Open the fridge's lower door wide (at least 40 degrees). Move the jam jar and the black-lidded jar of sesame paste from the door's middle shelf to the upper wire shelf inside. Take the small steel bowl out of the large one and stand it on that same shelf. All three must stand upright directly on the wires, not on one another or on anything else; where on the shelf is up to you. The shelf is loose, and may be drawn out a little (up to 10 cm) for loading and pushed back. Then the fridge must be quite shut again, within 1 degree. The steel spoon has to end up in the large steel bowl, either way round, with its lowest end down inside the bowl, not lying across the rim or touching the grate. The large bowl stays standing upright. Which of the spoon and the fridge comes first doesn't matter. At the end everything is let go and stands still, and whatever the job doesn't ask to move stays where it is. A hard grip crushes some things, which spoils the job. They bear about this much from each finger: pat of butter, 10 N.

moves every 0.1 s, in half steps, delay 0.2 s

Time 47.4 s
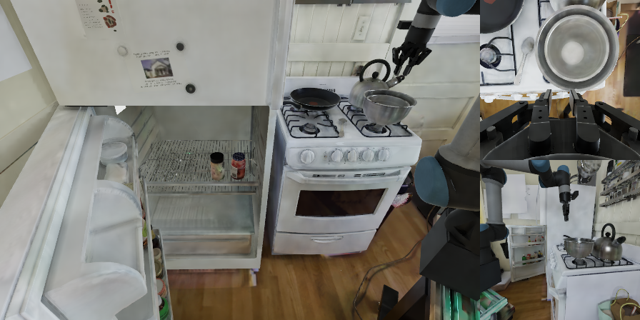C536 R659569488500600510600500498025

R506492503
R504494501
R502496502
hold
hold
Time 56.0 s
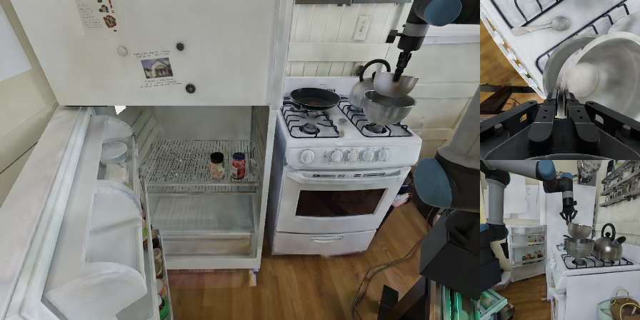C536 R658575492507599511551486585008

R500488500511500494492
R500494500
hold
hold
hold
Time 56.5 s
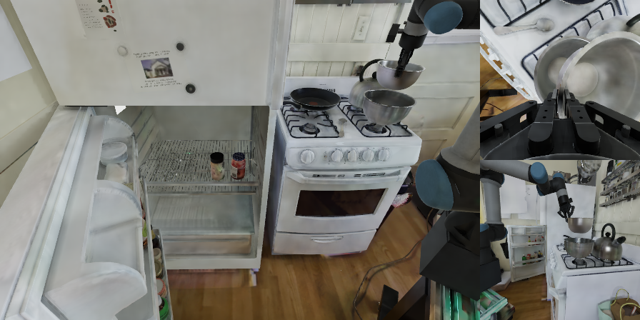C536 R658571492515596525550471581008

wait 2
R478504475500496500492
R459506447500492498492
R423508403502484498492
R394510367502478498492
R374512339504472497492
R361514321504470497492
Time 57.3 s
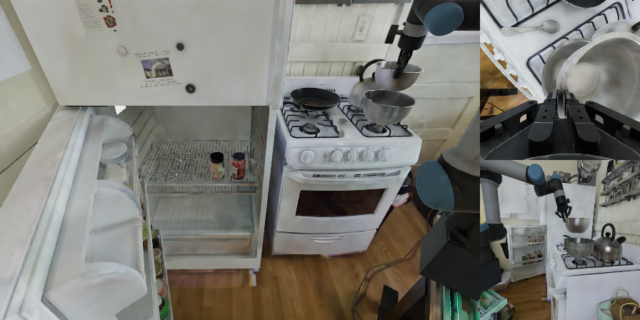C536 R654572486515595526547470583008

R354518309506466497492
R351522302508466497492
R350528294508464497492
R349532288510464497492
R348538284510462497492
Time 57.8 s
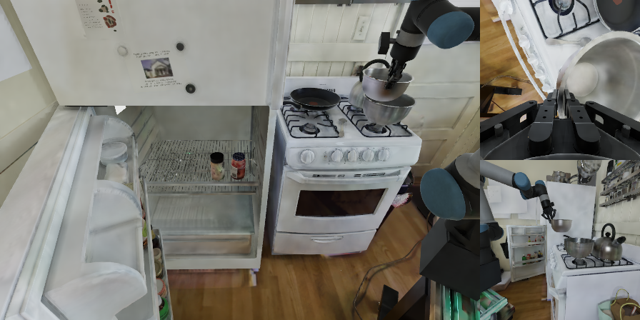C536 R632573460511595530533468589008

R348544282512462498492
R343556289512462498492
R340568295512464498492
R334588312512464498492
R328604325512466498492
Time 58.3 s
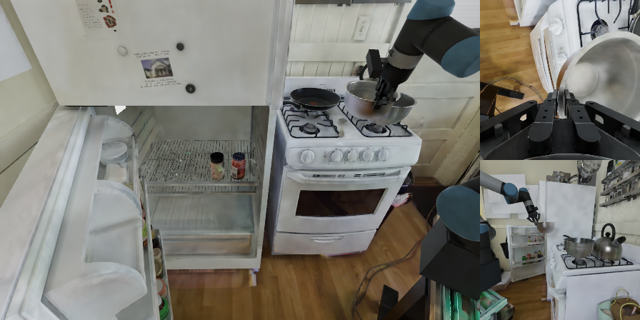C536 R608579428506593537514463592008

R323628348510468501492
R321646364510470501492
R319662385508472501492
R319674399508472501492
R319682409508474501491
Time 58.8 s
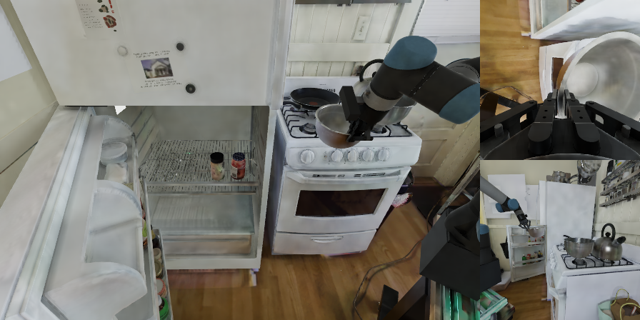C536 R582595404499590543498457590009

R317688415508474501491
R312686424508476501491
R307684431508476501491
R297676448506478501491
R289670461504478501491
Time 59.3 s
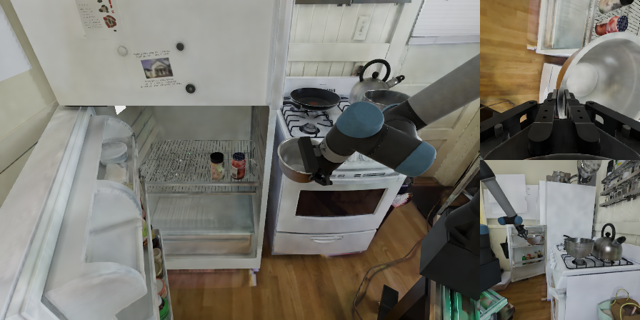C536 R554622390493589546485454587009

R284652484502480500491
R280638503502482500491
R280618527500484500491
R278604545500486500491
R278586564498488498491
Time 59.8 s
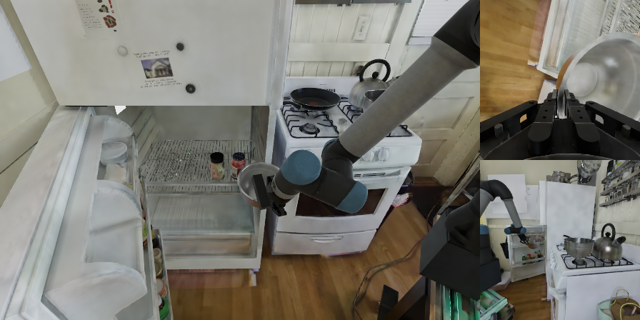C536 R522645386487588546476452584009

R278574578498490498491
R280564588496490499491
R280558594496492499491
R284554605496492499491
R289552613496492497491
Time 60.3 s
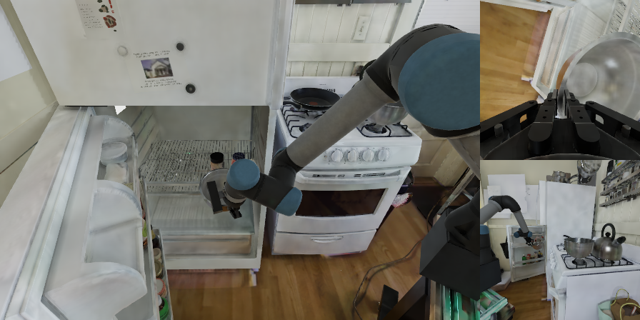C536 R488658395484588545470453583009

R317548625496494497491
R342544636494494497491
R382538645494496497491
R411534651494496497491
R444528657494496497491
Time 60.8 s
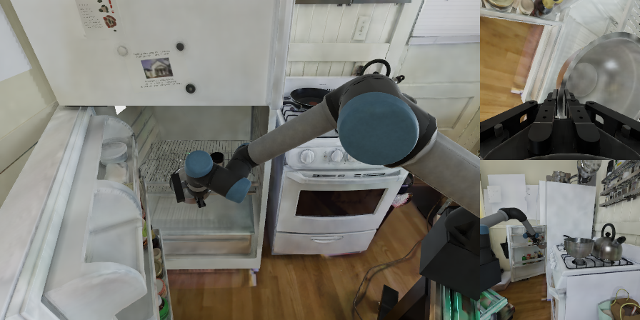C536 R458664412484589542467455583009

R465524662494498497491
R483522666496498499491
R492520667496498499491
R498520666496498499491
R502518665494498497491
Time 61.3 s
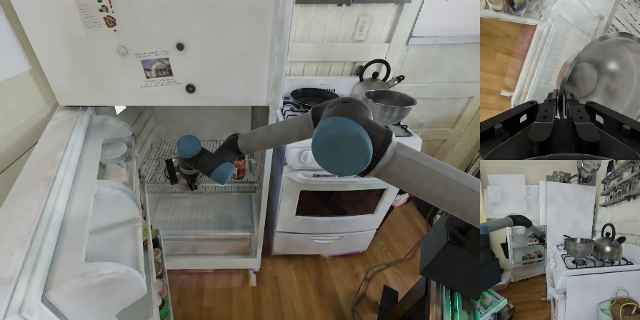C536 R448668435484591539464458583009

R502524639
R505530612
R504536576
R504542548
R504534528
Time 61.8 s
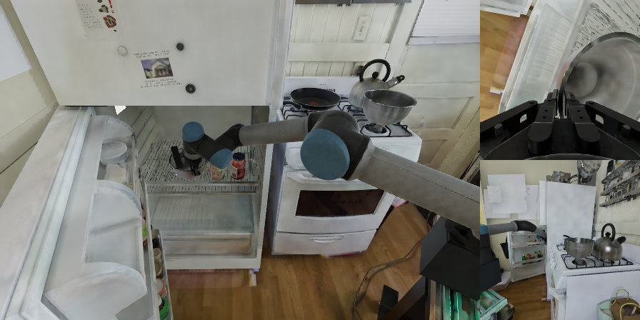C536 R448670457484592537463460584009

R504526514
R503518508
R503512506
R503510504
R503508504
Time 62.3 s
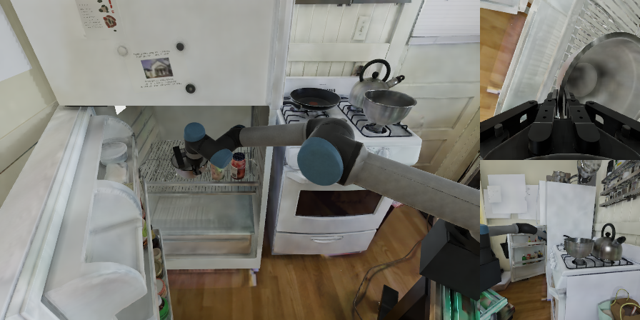C536 R448673462484592536463461584009

R502508502
R502506502
R502504500
R502504500
R502504500
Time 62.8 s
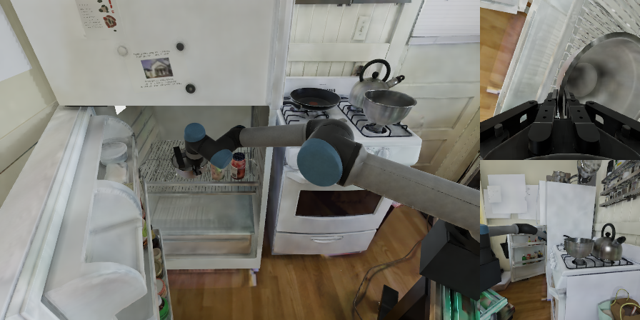C536 R448674462485592536463461584009

R502504500500500500527
R502504500500500500527
R502502498500500500527
R502502498500500500527
R507476489500500500523
R509448479500500500508
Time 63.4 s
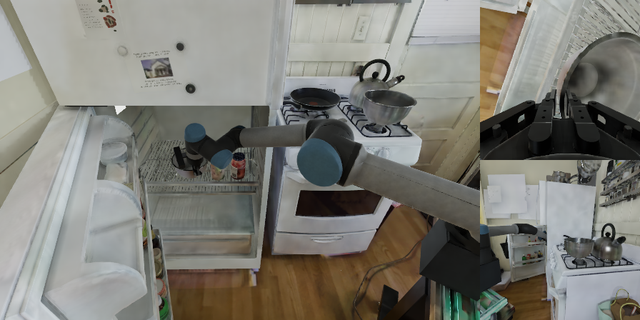C536 R448675462485592536463461584021

R513430464506504503496
R518418449513506506500
R523442430530514512482
R529468415547522518482
R539504412557530521471
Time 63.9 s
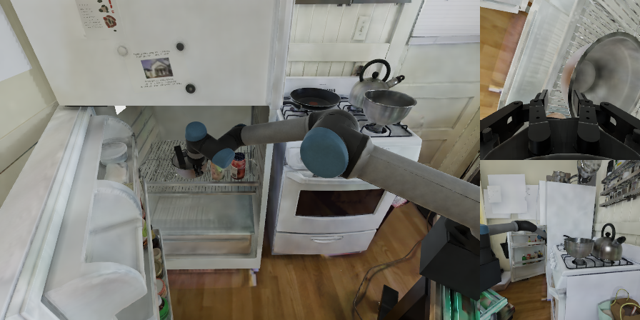C536 R451670459485591538464459584035

R547532415566536524473
R555560442559538520479
R559584472553538517485
R562604498542536511490
R561616518533536508500
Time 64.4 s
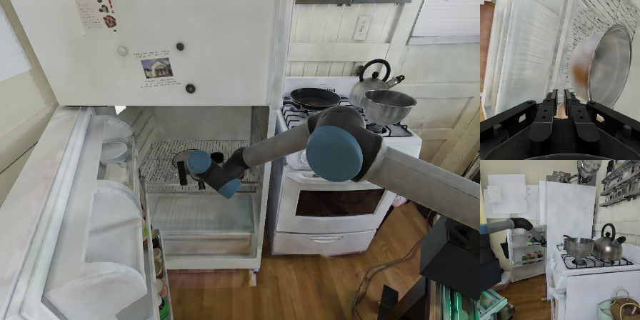C536 R457673448485576564481435573008

R554608525527530505500
R546598528521526503500
R531568520515518504500
R518542514508512503500
R509520507506508501500
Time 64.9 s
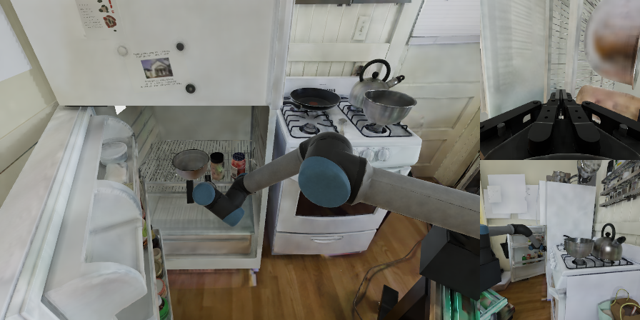C536 R466689450495563577496422563001

R503506504
hold
R498496500
R496496501
R496496499
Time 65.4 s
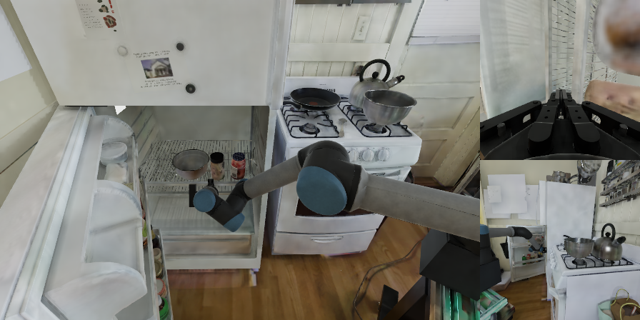C536 R468694451498561580499420561001

R498498498
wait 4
R500500512
R497500525
R498500531
R499500536
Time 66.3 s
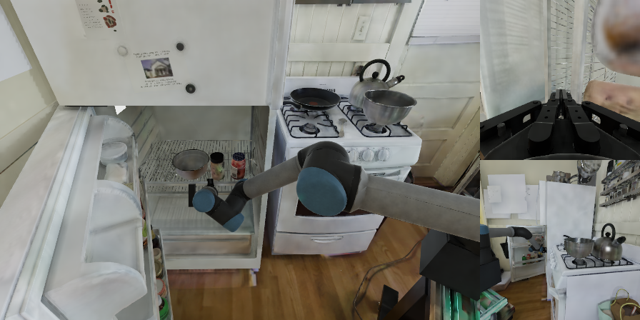C536 R468693451498560580499420560001

R499500540
R500500542
R500502546
R500502548
R501502550
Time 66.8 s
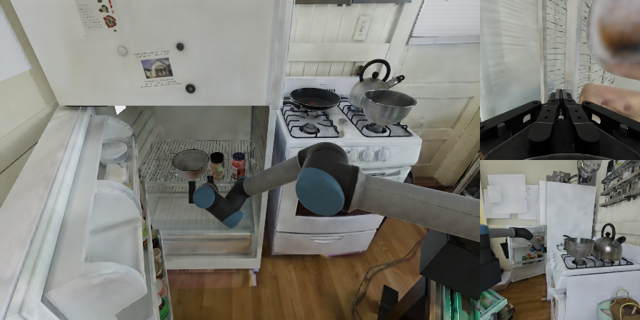C536 R467693456498560580499420560001

R502502548
R503502552
R505502554
R505502554
R505502554
